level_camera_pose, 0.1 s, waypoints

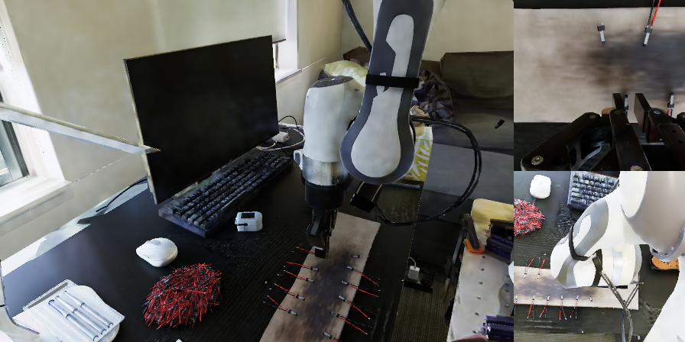R 113 472 591, -1 100 0, -46 -1 -89, 16. Camera 497, -2 44 90, 100 5 0
R528618398499600500454499411016

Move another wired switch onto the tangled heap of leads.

R527620398500600500454500411017
